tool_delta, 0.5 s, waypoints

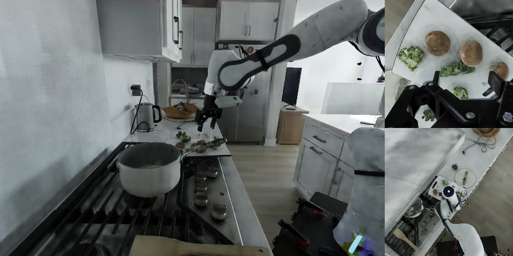R 68 259 820, -14 98 15, -76 0 -65, 76. Camera 421, 1 30 95, 100 -2 0

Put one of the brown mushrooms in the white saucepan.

R508529538500523494499
